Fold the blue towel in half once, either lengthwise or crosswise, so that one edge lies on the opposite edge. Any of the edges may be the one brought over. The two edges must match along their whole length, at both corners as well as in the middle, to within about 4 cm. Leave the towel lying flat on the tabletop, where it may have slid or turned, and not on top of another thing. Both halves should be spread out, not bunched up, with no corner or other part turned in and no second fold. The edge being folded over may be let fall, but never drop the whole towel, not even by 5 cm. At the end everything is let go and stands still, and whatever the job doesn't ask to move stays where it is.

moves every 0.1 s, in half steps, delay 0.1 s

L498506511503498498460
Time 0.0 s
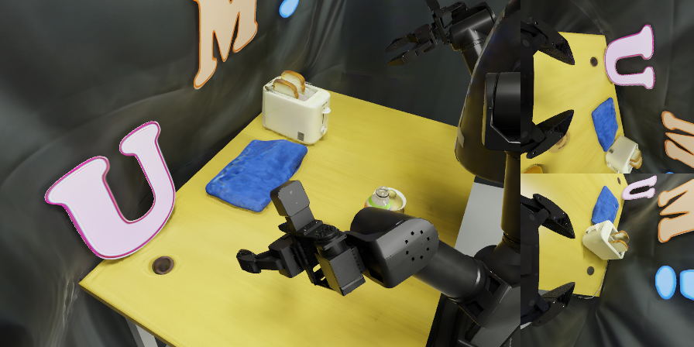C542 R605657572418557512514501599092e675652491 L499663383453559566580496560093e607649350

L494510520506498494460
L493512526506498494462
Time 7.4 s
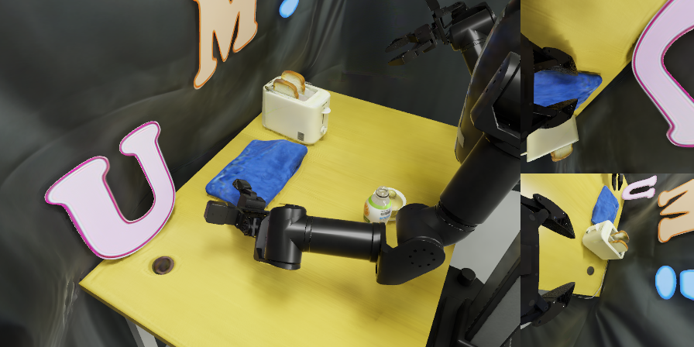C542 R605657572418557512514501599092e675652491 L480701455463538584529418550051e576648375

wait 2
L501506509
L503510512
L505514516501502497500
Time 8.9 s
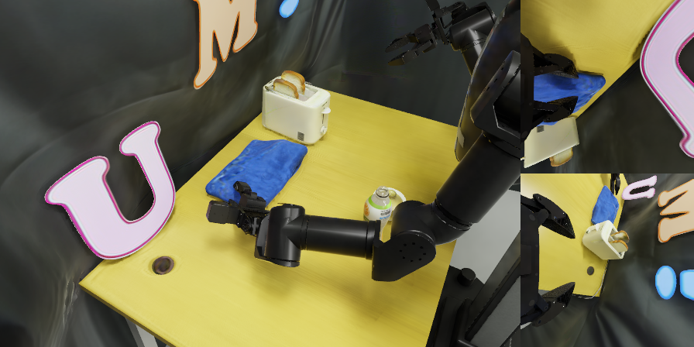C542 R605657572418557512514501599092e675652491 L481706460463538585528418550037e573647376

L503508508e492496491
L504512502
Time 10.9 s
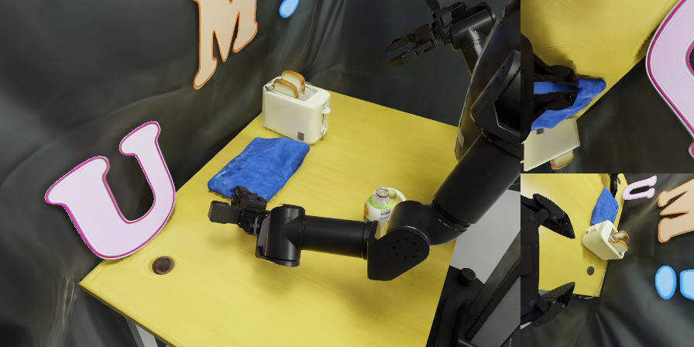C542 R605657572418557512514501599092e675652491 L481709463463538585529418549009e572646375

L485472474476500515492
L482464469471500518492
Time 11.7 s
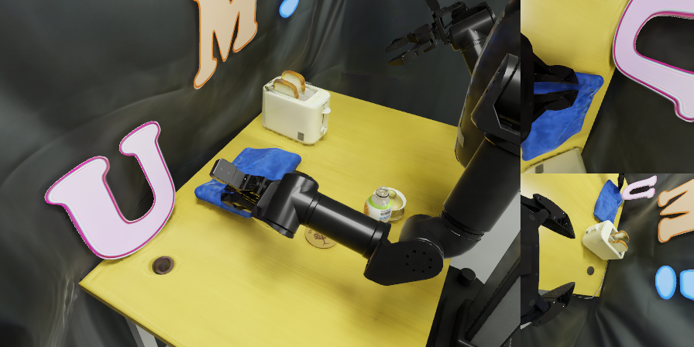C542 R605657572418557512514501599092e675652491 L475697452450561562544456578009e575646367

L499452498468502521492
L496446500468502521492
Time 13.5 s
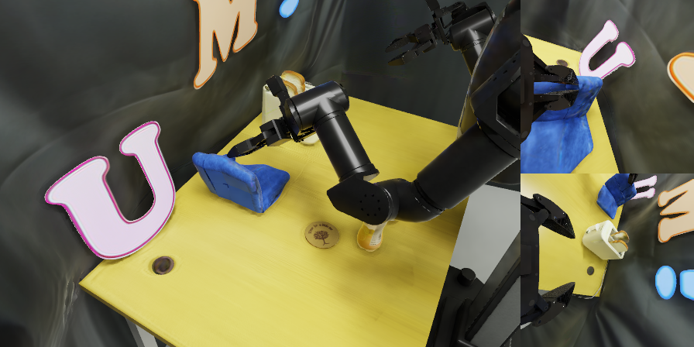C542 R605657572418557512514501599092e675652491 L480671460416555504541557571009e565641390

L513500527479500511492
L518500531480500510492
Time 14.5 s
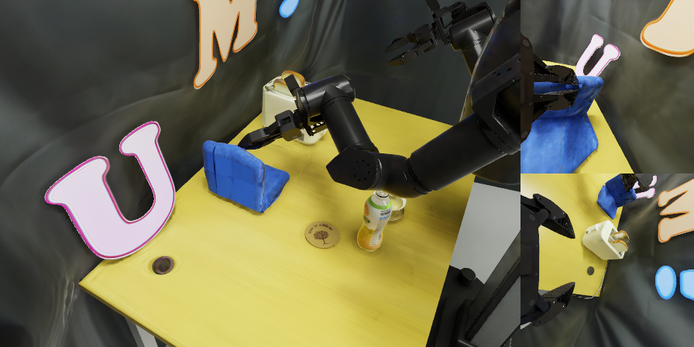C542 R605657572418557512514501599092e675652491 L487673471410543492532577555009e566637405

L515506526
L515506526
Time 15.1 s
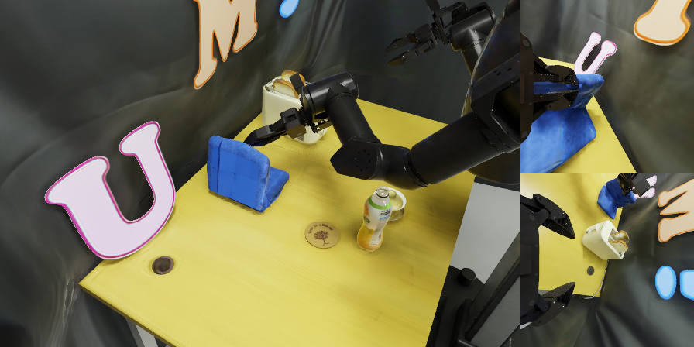C542 R605657572418557512514501599092e675652491 L491675478410542492532578554009e568635411

L512510523
L509508521
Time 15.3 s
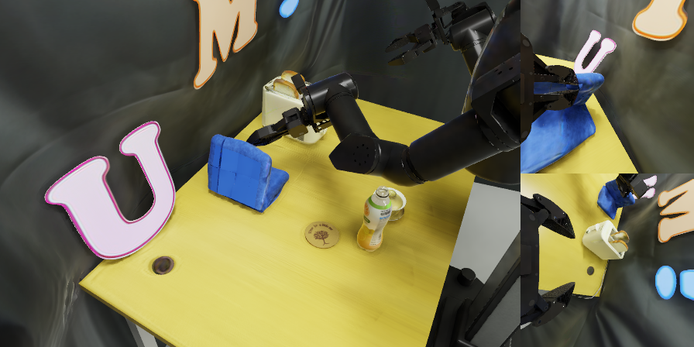C542 R605657572418557512514501599092e675652491 L492676480410543492532578554009e567634412

L509508521
L510508522
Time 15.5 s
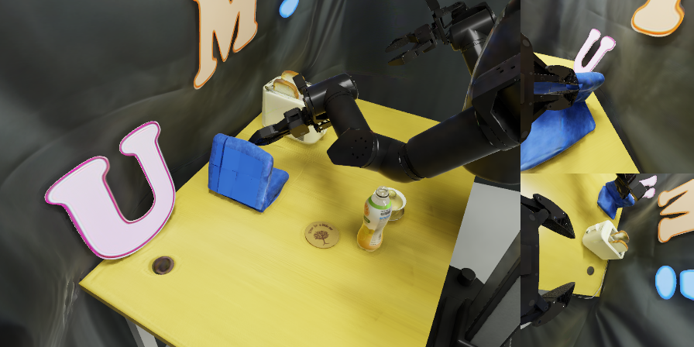C542 R605657572418557512514501599092e675652491 L493678482410543492532577555009e566632414

L510510522
L510510522
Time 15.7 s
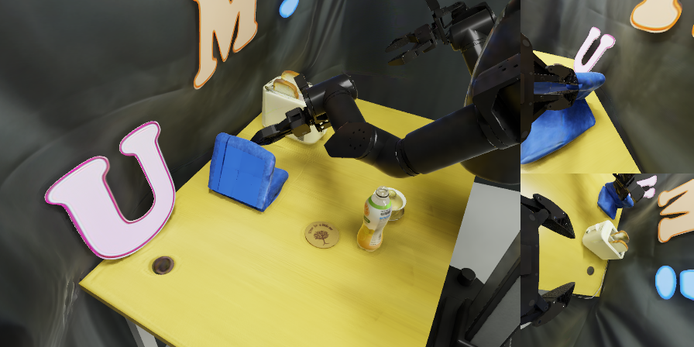C542 R605657572418557512514501599092e675652491 L495679484410543492532577555009e564631415

L507506519499500503492
L505504518506500501492
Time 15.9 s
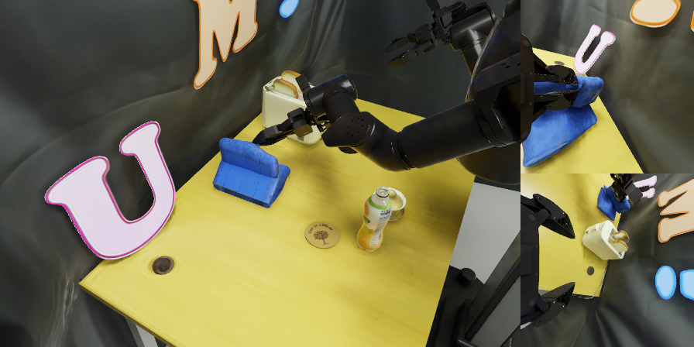C542 R605657572418557512514501599092e675652491 L496681486411544492533577555009e563628417

L506508520511502498492
L510516522512502492492
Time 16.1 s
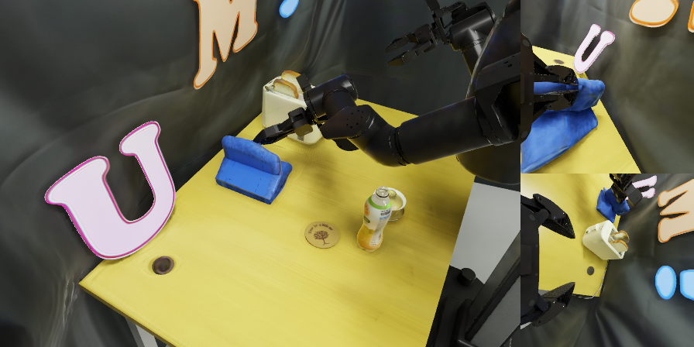C542 R605657572418557512514501599092e675652491 L497682488410544493533575557009e561626418

L513518520512500492492
L511516517510500494492
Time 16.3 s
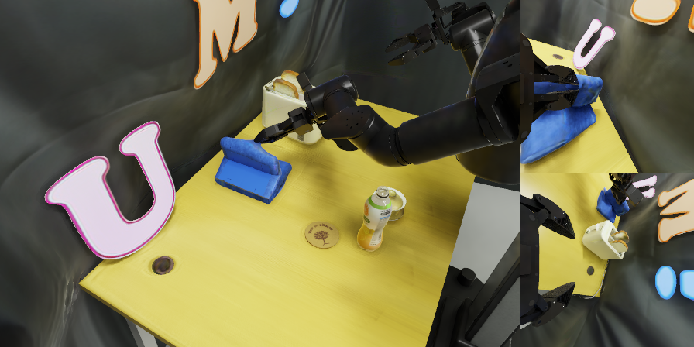C542 R605657572418557512514501599092e675652491 L497683490411546495534573560009e561626418

L512520516509502492492
L512522511507500493492
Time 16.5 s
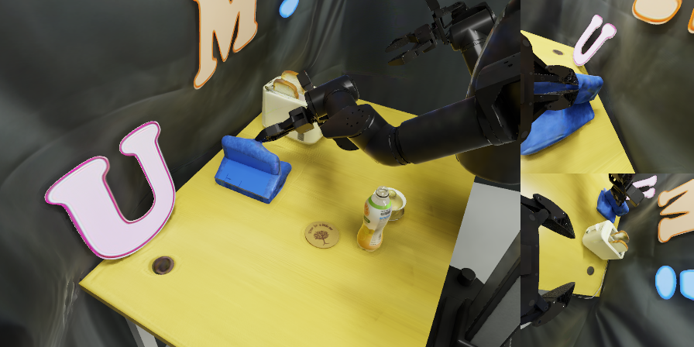C542 R605657572418557512514501599092e675652491 L498684493412547498535569563009e561625418

L511522510507500493492
L507516507506500494492
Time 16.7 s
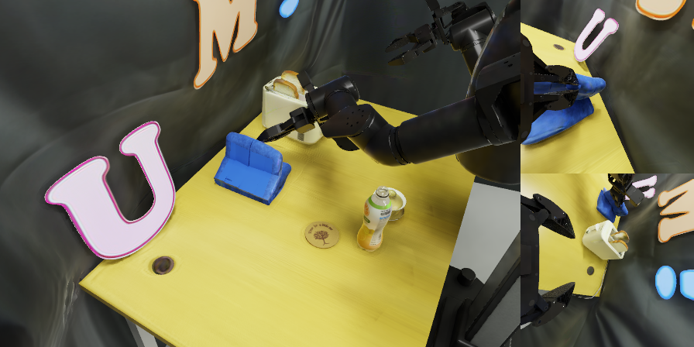C542 R605657572418557512514501599092e675652491 L500686494413550499537566566009e561625418

L505510508507500496492
L506512510507500496492
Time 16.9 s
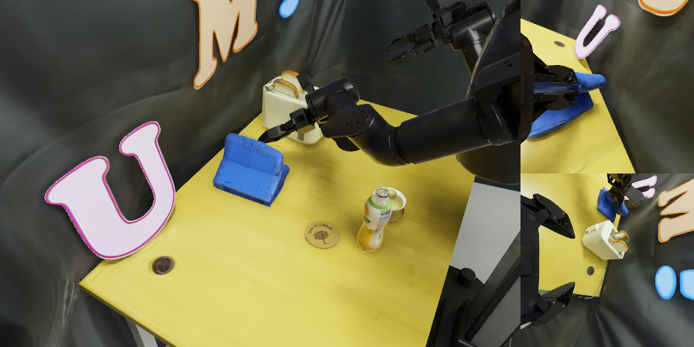C542 R605657572418557512514501599092e675652491 L500687495414551500538564567009e562626418

L507512507505500497492
L507510507503500498492
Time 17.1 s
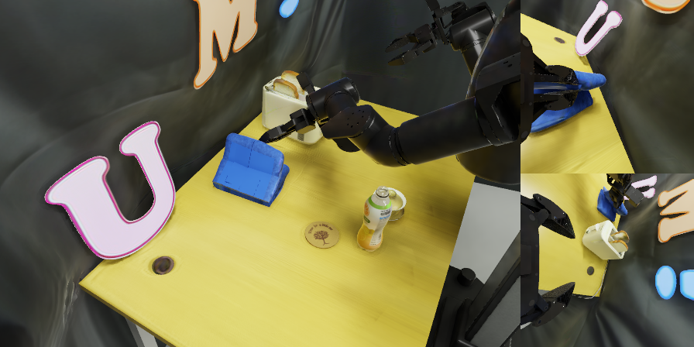C542 R605657572418557512514501599092e675652491 L501688496415553501539561569009e562626418

L507510507505500497492
L502502506
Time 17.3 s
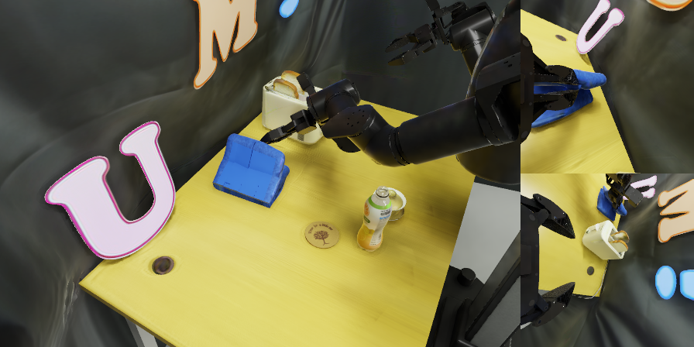C542 R605657572418557512514501599092e675652491 L502689496416554502540560570009e562626418

L499502506
L503504508503502498492
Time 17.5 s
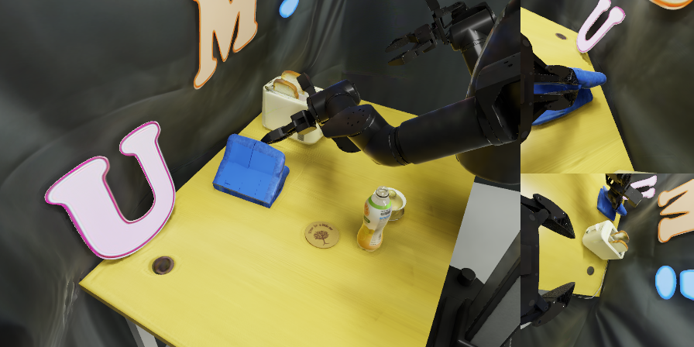C542 R605657572418557512514501599092e675652491 L502690497416554502540559570009e562626418

L503502508e503504501
L503504508503500498492
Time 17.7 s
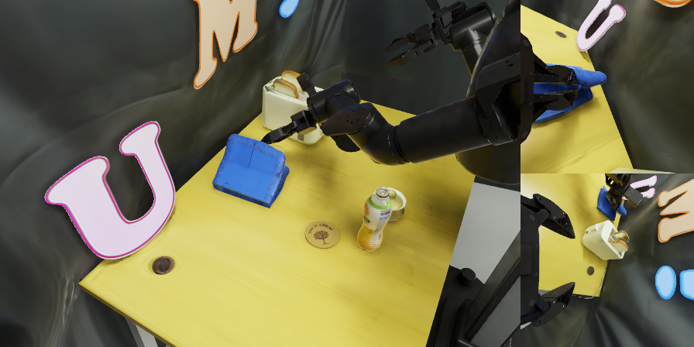C542 R605657572418557512514501599092e675652491 L502690497416554503541558570009e561625418

L508508509505500497492
L505506508503500498492
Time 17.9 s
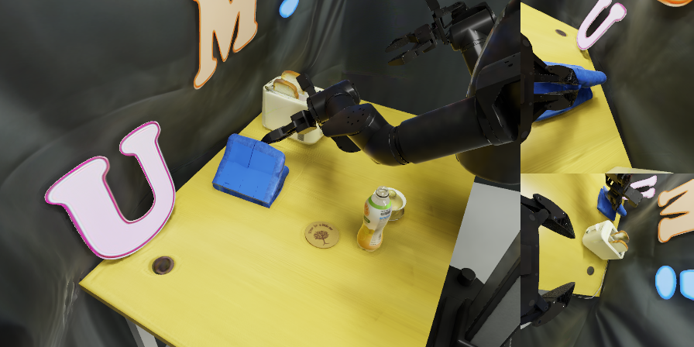C542 R605657572418557512514501599092e675652491 L502691498417555504541557571009e562626418

L504504509503500498492
L501502509504500500492
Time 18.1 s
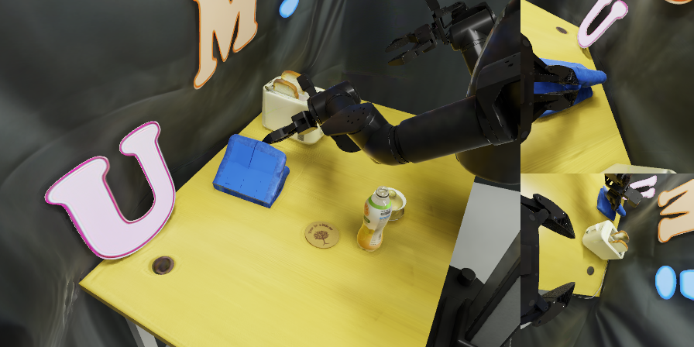C542 R605657572418557512514501599092e675652491 L503691499417556505541555572009e561625418

L503502508
L503502505
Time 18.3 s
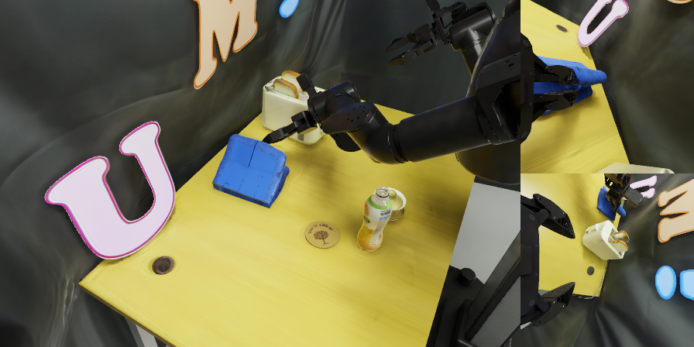C542 R605657572418557512514501599092e675652491 L503692499417556505541554573009e561625419

hold
L498496504e503506498
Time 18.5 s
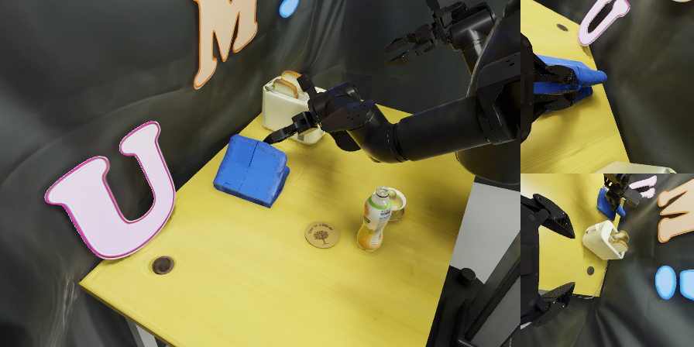C542 R605657572418557512514501599092e675652491 L504692500417556505542554573009e561625419

Le505508497
Le505508497
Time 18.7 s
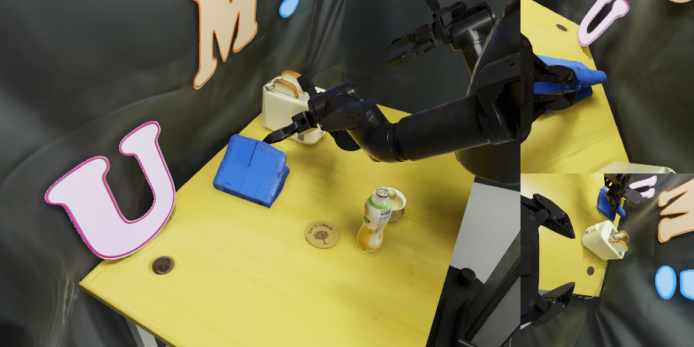C542 R605657572418557512514501599092e675652491 L503692500417556506541554573009e561624419

Le505508497
Le505508497
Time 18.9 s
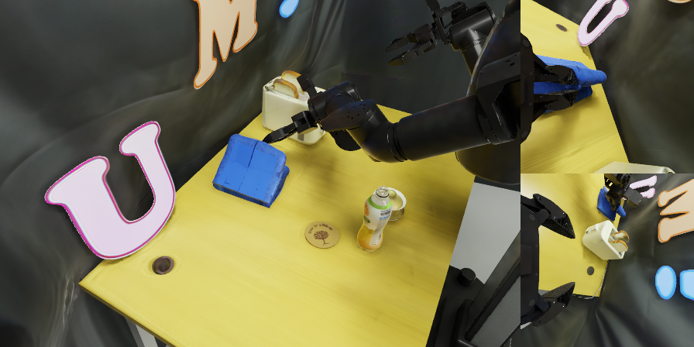C542 R605657572418557512514501599092e675652491 L503692500417556506541554573009e561624419

Le505508497
L500500500502500499527
L500500500502500499527
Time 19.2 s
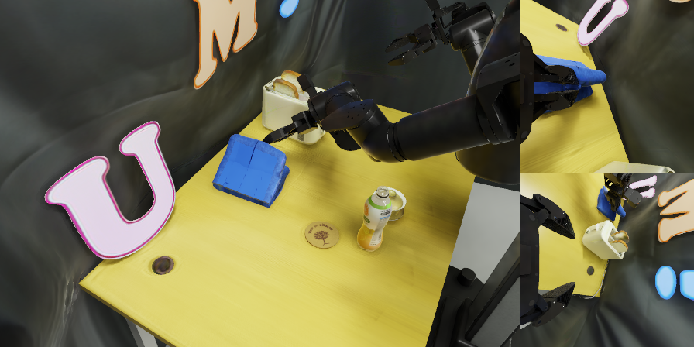C542 R605657572418557512514501599092e675652491 L503692500417556506542554573010e561624419

L500500500500500500523
L500500500500500500509
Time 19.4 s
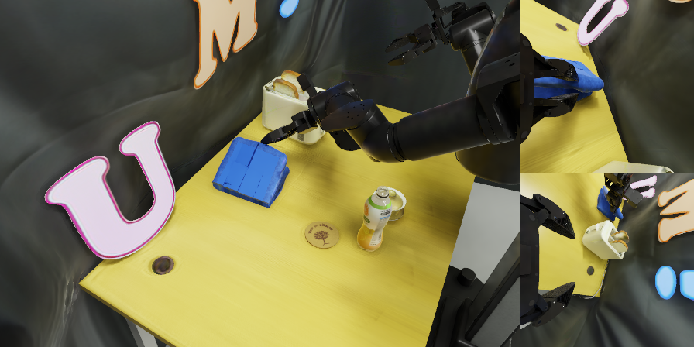C542 R605657572418557512514501599092e675652491 L503692500417556506542554573025e561624419

hold
hold
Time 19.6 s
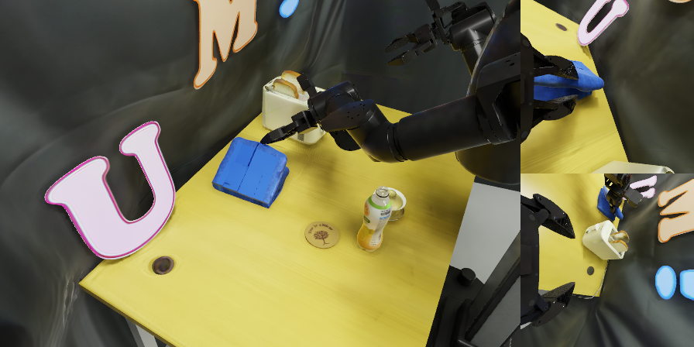C542 R605657572418557512514501599092e675652491 L503692500417556506542554573034e561624419

hold
hold
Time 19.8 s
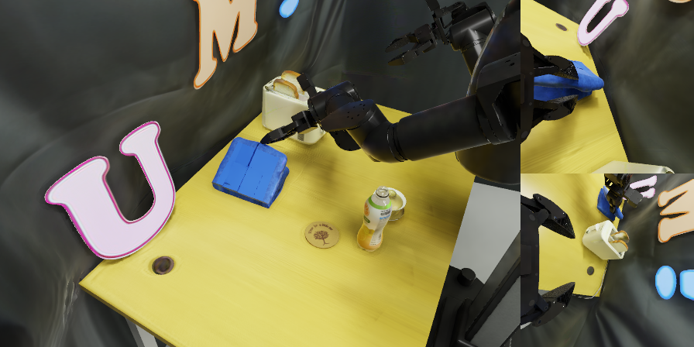C542 R605657572418557512514501599092e675652491 L503692500417556506542554573034e561624419

L519484497503500498500
L538466497505500497500
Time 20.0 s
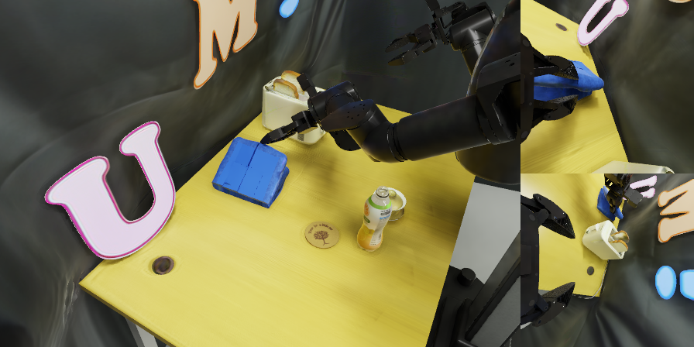C542 R605657572418557512514501599092e675652491 L504691500418556506542553574034e561625418

L540436496515502490540
L531412492524502485540
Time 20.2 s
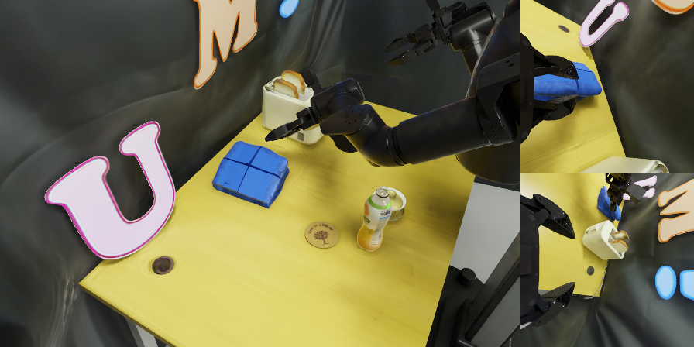C542 R605657572418557512514501599092e675652491 L508687500419558508543550575038e559625415

L507406486530500483540
L503414486532500484531
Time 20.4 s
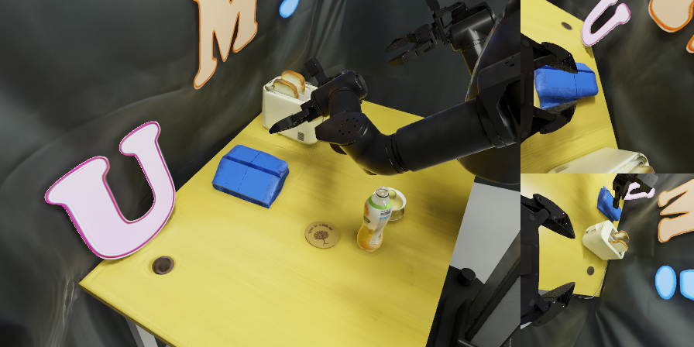C542 R605657572418557512514501599092e675652491 L511678499422562514546541579066e555626408

L496426479531500482520
L493434478531500482511
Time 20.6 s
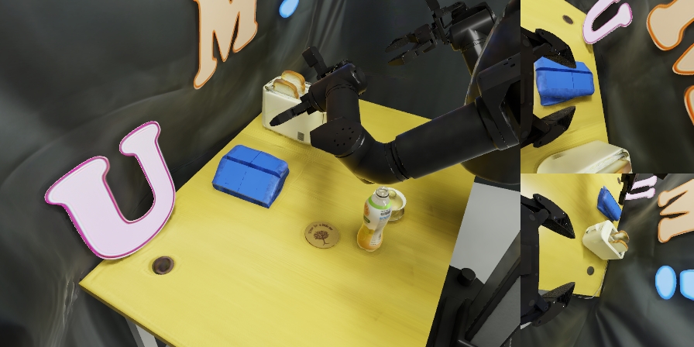C542 R605657572418557512514501599092e675652491 L511670497427565521549528583084e551626401

L486446478526500485500
L490460480521500489500
